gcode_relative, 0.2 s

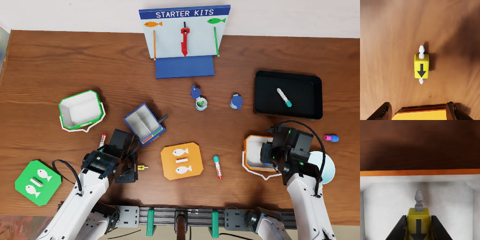R 253 -309 69, 37 -2 -93, -8 -100 -1, 15. L 170 171 82, 1 -17 -99, 100 7 0, 41. Camera 145 6 874, 25 1 -97, 3 -100 0

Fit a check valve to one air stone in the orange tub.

T1 G91 G1 X-0.4 Y0.1 Z-9.1 A0.0 B0.0 C0.0 S0.0
T2 G91 G1 X0.0 Y0.0 Z0.0 A0.0 B0.0 C0.0 S42.0
